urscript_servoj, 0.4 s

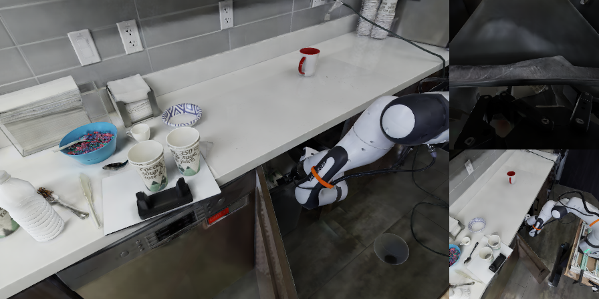R joints -15 85 10 -86 -2 207 -16, 698 -69 -325, 60 0 -80, 0 100 0, 88. Camera 160 519 517, 67 -36 -65, -52 -85 -7
servoj([-0.2690, 1.4786, 0.1781, -1.4941, -0.0362, 3.6092, -0.2772])
rq_move(1)

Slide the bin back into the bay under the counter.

servoj([-0.2854, 1.4515, 0.1768, -1.5555, -0.0492, 3.6139, -0.2807])
